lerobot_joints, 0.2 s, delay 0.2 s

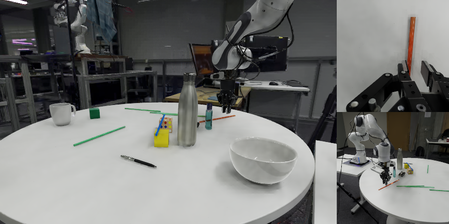R joints -33 43 -4 -94 4 136 -105, 551 -400 40, -1 0 -100, -92 40 1, 27. Camera 196 605 285, 57 -78 -24, -81 -59 0
{"j1.pos": -32.6, "j2.pos": 43.5, "j3.pos": -3.7, "j4.pos": -93.8, "j5.pos": 4.5, "j6.pos": 135.8, "j7.pos": -105.2, "grip.pos": 30}

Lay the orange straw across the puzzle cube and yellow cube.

{"j1.pos": -32.6, "j2.pos": 44.8, "j3.pos": -3.7, "j4.pos": -93.0, "j5.pos": 4.6, "j6.pos": 136.4, "j7.pos": -104.9, "grip.pos": 29}
